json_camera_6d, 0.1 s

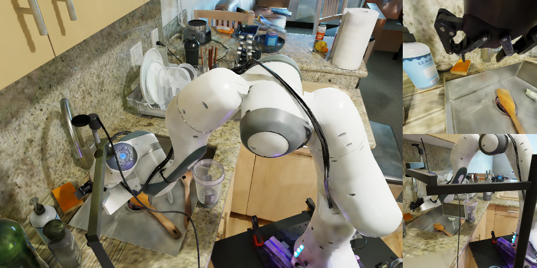R -356 170 936, -50 34 80, 62 -49 61, 85. Camera 961, 0 -78 -63
{"arm": {"position": [-0.356, 0.170, 0.936], "rotation": [-0.599, -0.800, -0.035, 0.624, -0.493, 0.606], "gripper": 0.085}}

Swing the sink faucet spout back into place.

{"arm": {"position": [-0.416, 0.195, 0.932], "rotation": [-0.532, -0.842, -0.086, 0.658, -0.476, 0.583], "gripper": 0.084}}
